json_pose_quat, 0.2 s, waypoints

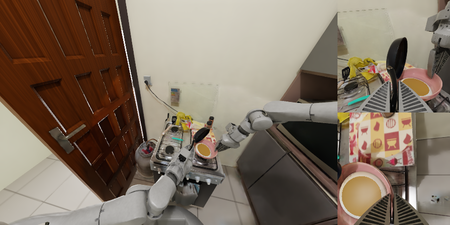R 484 -310 86, 21 24 -95, -20 -94 -28, 4. L 440 -114 169, 81 -52 -25, -57 -81 -15, 14. Base. Camera 51 25 665, 85 -1 -53, 0 -100 0
{"right": {"position": [0.484, -0.310, 0.086], "rotation": [0.133, -0.981, 0.113, -0.089], "gripper": 0.004}, "left": {"position": [0.440, -0.114, 0.169], "rotation": [0.127, 0.740, -0.281, 0.598], "gripper": 0.014}, "base": [0.000, 0.000, 0.000]}

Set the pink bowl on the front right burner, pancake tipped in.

{"right": {"position": [0.484, -0.309, 0.087], "rotation": [0.133, -0.981, 0.113, -0.083], "gripper": 0.000}, "left": {"position": [0.439, -0.115, 0.166], "rotation": [0.117, 0.733, -0.287, 0.606], "gripper": 0.000}}
